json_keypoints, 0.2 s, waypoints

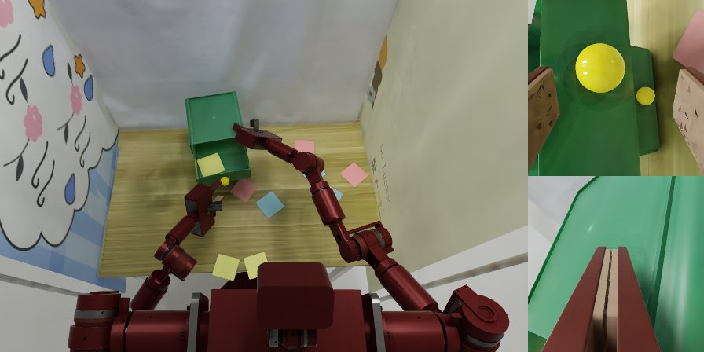R 640 130 232, 60 72 -34, 35 -62 -70, 0. L 425 186 195, 77 -43 -47, -54 -5 -84, 50. Camera -1 53 1313, 40 -1 -92, 0 -100 1
{"right": {"points": [567.3, 42.9, 273.0, 636.3, 135.7, 239.5, 643.3, 123.3, 225.5]}, "left": {"points": [332.1, 237.1, 251.9, 405.8, 184.4, 165.8, 443.6, 187.7, 224.5]}}

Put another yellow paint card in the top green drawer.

{"right": {"points": [567.3, 43.1, 274.4, 636.1, 135.6, 239.5, 642.9, 123.0, 225.5]}, "left": {"points": [255.4, 252.7, 168.3, 321.0, 195.0, 78.9, 355.6, 183.9, 138.9]}}
